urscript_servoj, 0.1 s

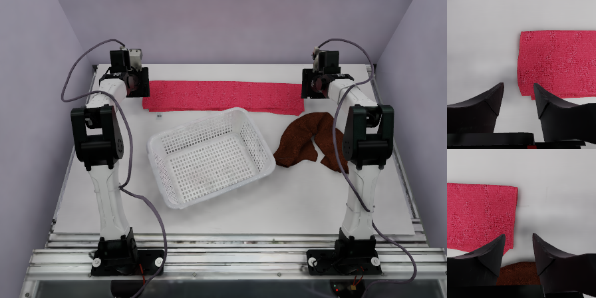R joints 2 133 105 -21 0 2, 582 -284 56, 66 2 -75, 1 -100 -2, 46. L joints 4 134 108 -22 4 4, 590 344 60, 67 -1 -74, -1 -100 1, 48. Camera -166 32 953, 50 0 -87, 0 -100 0
servoj([0.0281, 2.3132, 1.8409, -0.3651, 0.0083, 0.0302]) # right
rq_move(113) # right
servoj([0.0768, 2.3448, 1.8921, -0.3784, 0.0626, 0.0625]) # left
rq_move(107) # left

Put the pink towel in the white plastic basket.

servoj([0.0250, 2.3107, 1.8335, -0.3412, 0.0310, 0.0179]) # right
rq_move(114) # right
servoj([0.0770, 2.3437, 1.8969, -0.3603, 0.0625, 0.0539]) # left
rq_move(114) # left
